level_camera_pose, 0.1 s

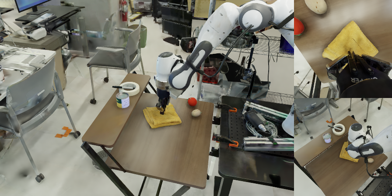R 88 847 1135, -1 100 0, -49 0 -87, 9. Camera 882, 0 55 83, 100 0 0
R522712534499600500451500413009

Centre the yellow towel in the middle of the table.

R522704532499600500447499415000
